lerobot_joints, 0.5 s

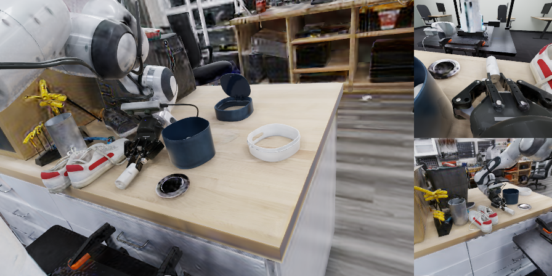R joints 8 72 18 -62 -4 64 14, 420 185 21, -91 -17 -37, -18 98 0, 27. Camera -24 -415 431, 72 52 -47, 48 -85 -21
{"j1.pos": 7.6, "j2.pos": 71.7, "j3.pos": 17.6, "j4.pos": -61.5, "j5.pos": -4.2, "j6.pos": 63.9, "j7.pos": 13.7, "grip.pos": 30}

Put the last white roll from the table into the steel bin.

{"j1.pos": 6.3, "j2.pos": 64.9, "j3.pos": 18.3, "j4.pos": -69.5, "j5.pos": -4.0, "j6.pos": 68.6, "j7.pos": 14.0, "grip.pos": 0}
